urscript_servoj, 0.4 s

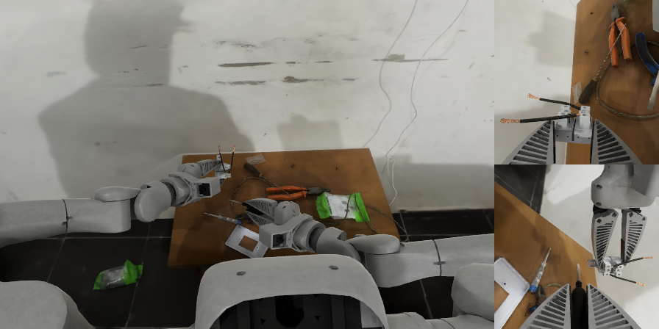R joints 4 -68 -104 -140 -2 -35 -16, 482 8 135, 69 58 -43, 57 -7 82, 18. L joints -35 67 121 -123 -15 23 8, 607 97 146, 70 -46 -54, -62 -3 -78, 47. Camera -58 24 917, 67 -1 -75, -5 -100 -3
servoj([0.0627, -1.1936, -1.8082, -2.4348, -0.0304, -0.6151, -0.2783]) # right
rq_move(216) # right
servoj([-0.6133, 1.1768, 2.1135, -2.1385, -0.2646, 0.4100, 0.1445]) # left
rq_move(156) # left

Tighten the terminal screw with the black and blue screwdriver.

servoj([0.2682, -1.2992, -1.7673, -2.1514, -0.3789, -0.0993, 0.0073]) # right
rq_move(255) # right
rq_move(246) # left
